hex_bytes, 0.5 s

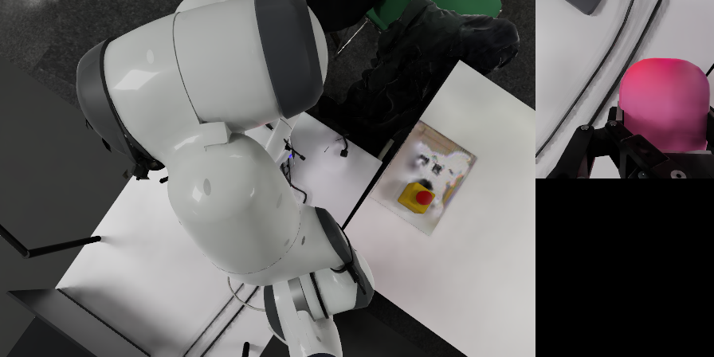R 84 824 -169, 1 97 24, 100 -1 -1, 71. Camera 954, 0 100 7, 100 0 0

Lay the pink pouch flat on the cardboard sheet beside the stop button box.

92BAD28398837FA628A5D
